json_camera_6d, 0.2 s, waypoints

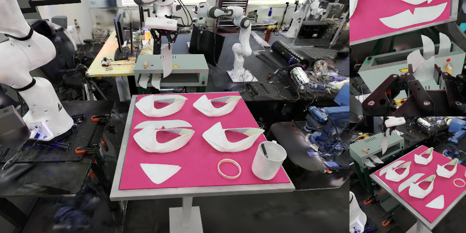R -49 -360 979, 0 59 81, -98 -14 11, 41. Camera 632, 0 -78 -63
{"arm": {"position": [-0.049, -0.360, 0.979], "rotation": [-0.178, 0.795, -0.580, -0.984, -0.142, 0.107], "gripper": 0.041}}

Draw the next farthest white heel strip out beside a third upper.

{"arm": {"position": [-0.049, -0.360, 0.979], "rotation": [-0.177, 0.795, -0.580, -0.984, -0.141, 0.106], "gripper": 0.002}}
